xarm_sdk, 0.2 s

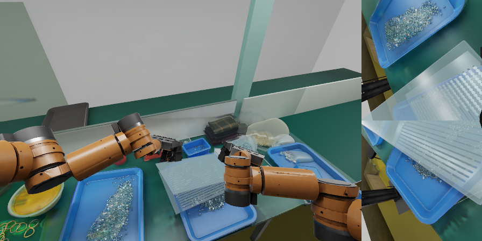R 612 -243 866, -29 40 -87, -18 87 46, 0, tips -97 -97 114, -79 -87 130, -57 -101 118, -37 -91 42, -19 -109 34. L 655 59 867, -48 -8 -87, 75 48 -46, 0, tips -96 99 111, -78 86 129, -54 99 120, -37 91 42, -19 109 35. Base. Camera 93 2 1553, 81 0 -59, 0 -100 0
right.set_servo_cartesian([611.9, -243.2, 866.3, 152.0, -10.1, -162.8])
right.set_gripper_position(0)
right.move_thumb(-97.0, -97.4, 114.4)
right.move_index(-79.3, -87.5, 129.7)
right.move_middle(-57.2, -101.3, 118.5)
right.move_ring(-37.4, -90.6, 42.2)
right.move_little(-19.0, -108.9, 34.4)
left.set_servo_cartesian([655.3, 58.8, 866.5, -152.5, -10.0, 117.3])
left.set_gripper_position(0)
left.move_thumb(-96.4, 98.9, 111.4)
left.move_index(-78.1, 86.1, 128.6)
left.move_middle(-54.5, 99.1, 120.0)
left.move_ring(-37.5, 90.9, 41.6)
left.move_little(-18.6, 109.1, 34.7)
base.move(0.0, 0.0, 0.0)

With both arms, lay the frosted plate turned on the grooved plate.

right.set_servo_cartesian([612.0, -243.0, 863.9, 151.9, -10.1, -162.8])
right.move_thumb(-96.8, -97.3, 114.5)
right.move_index(-79.1, -87.2, 129.8)
right.move_middle(-57.3, -101.4, 118.4)
right.move_ring(-37.6, -90.7, 41.8)
right.move_little(-19.3, -109.1, 33.7)
left.set_servo_cartesian([655.4, 59.0, 864.8, -152.5, -10.0, 117.3])
left.move_thumb(-96.4, 98.7, 111.7)
left.move_index(-78.6, 86.7, 128.6)
left.move_middle(-54.9, 99.6, 120.0)
left.move_ring(-37.4, 90.8, 41.8)
left.move_little(-18.8, 109.3, 34.3)
